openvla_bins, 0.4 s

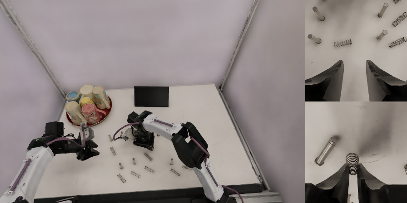R -12 252 881, -4 69 72, 17 -70 69, 14. L -264 225 758, 78 11 61, 40 66 -63, 37. Camera 859, -3 -66 -75

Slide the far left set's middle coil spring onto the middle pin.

98 110 117 132 87 167 0 128 128 128 128 128 128 108
